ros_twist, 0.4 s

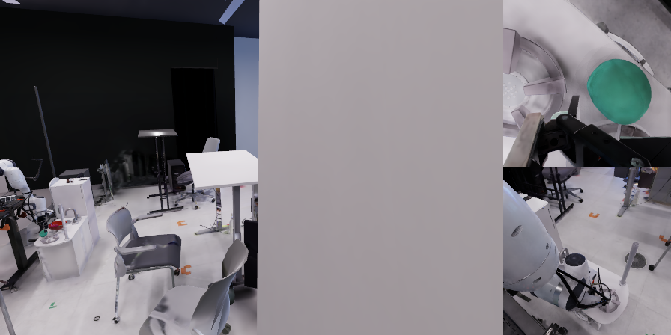R 527 -62 55, -6 -5 -100, -71 70 1, 88. Camera 1980 -2633 1281, 22 94 -26, 97 -23 0

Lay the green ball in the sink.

twist: {linear: {x: -0.001, y: -0.001, z: -0.035}, angular: {x: 0.00, y: -0.01, z: 0.01}}
gripper: {position: 0.088}
